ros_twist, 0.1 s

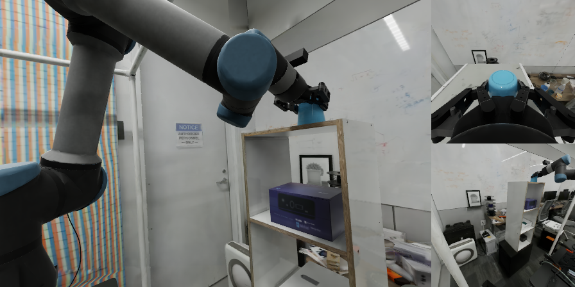R 682 -193 353, 93 4 -38, 4 -100 0, 63. Camera 142 -458 254, 57 82 3, 82 -57 -7

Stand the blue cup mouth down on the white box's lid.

twist: {linear: {x: -0.016, y: 0.000, z: 0.017}, angular: {x: 0.00, y: 0.00, z: 0.00}}
gripper: {position: 0.023}
